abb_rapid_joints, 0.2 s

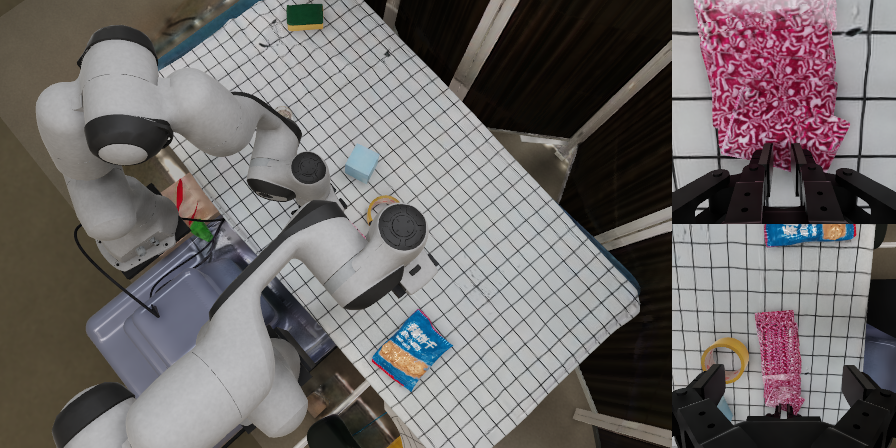R joints 0 -41 -1 -153 1 113 46, 335 -250 317, 2 2 -100, -100 2 -2, 85. L joints -18 16 -16 -149 18 164 -3, 344 -14 24, 1 0 -100, -100 5 -1, 15. Camera 147 -318 1345, 16 17 -97, 75 -66 0
T_ROB_R: MoveAbsJ [0.4,-41.1,-0.9,-153.2,0.5,113.4,45.7], vmax, fine, tool0;
T_ROB_R: g_MoveTo 84.9;
T_ROB_L: MoveAbsJ [-17.7,16.5,-16.4,-148.6,18.2,164.1,-3.0], vmax, fine, tool0;
T_ROB_L: g_MoveTo 15.2;

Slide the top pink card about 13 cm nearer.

T_ROB_L: MoveAbsJ [-19.4,14.5,-16.5,-152.9,18.5,166.1,-5.5], vmax, fine, tool0;
T_ROB_L: g_MoveTo 15.1;
